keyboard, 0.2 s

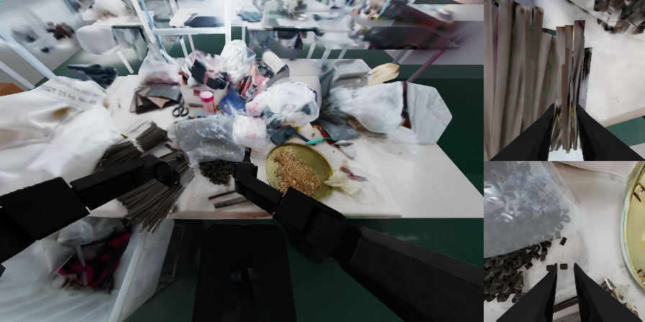R 23 607 274, 5 94 35, 99 0 -14, 26. L -307 595 224, 0 100 0, 86 0 -50, 33. Base. Camera 639, 1 87 49, 100 -1 0

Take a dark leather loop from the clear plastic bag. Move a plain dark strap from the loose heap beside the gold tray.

R> a1 f4 s2 L> d2 f4 s2 x1
